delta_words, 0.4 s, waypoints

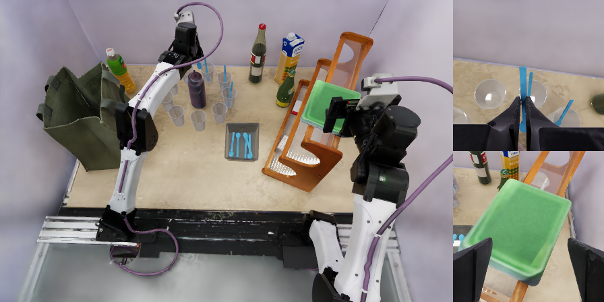R 311 522 391, 5 24 97, 100 -9 -3, 90. L -123 682 802, 2 39 92, 98 -17 5, 5. Camera 890, 0 89 46, 100 0 0

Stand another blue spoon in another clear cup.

R right 0 tipaway 0 L left 59 down 24 away 49 tipaway 6 ccw 4 close 5
